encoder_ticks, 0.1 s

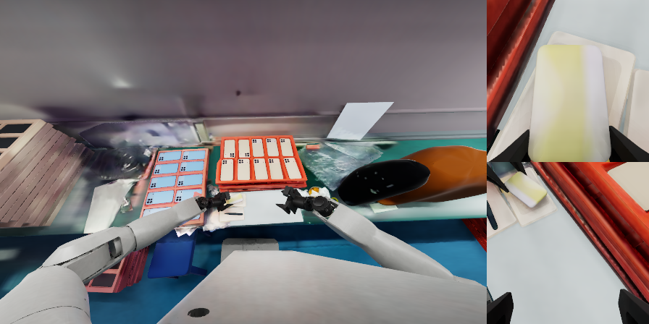R joints 12 -54 33 115 -20 -24 19, 362 -141 197, 36 62 -70, 87 -50 0, 76. L joints 19 50 -74 -82 27 -4 19, 392 146 30, 25 -71 -66, -94 -34 0, 54. Torso joints -121. Base. Head 0 60. Camera 161 58 929, 51 0 -86, 0 -100 0
2185,1438,2425,3352,1818,1774,2269,76,2266,2615,1209,1116,2358,1999,2264,54,-121,0,0,2048,2048,2730

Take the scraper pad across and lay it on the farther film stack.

2185,1436,2425,3353,1816,1772,2268,77,2266,2615,1209,1117,2356,1997,2265,43,-121,0,0,2048,2048,2730
